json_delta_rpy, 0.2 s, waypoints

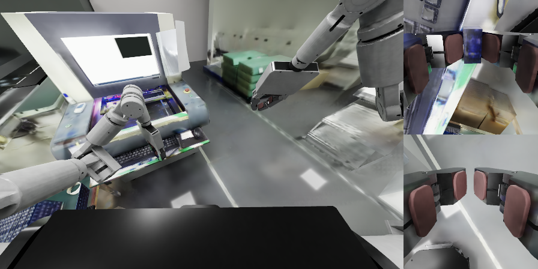R 592 -323 553, 47 -5 -88, -12 -99 -1, 23. L 464 267 254, -2 3 -100, -69 -72 -1, 21. Base. Camera 59 -2 919, 67 -2 -74, -1 -100 1

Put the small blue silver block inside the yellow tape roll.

{"right": {"rotation": {"roll": -0.1, "pitch": 0.1, "yaw": 0.0}}, "left": {"position": {"x": -0.6, "y": 0.5, "z": -3.4}, "grip": 0.16}}
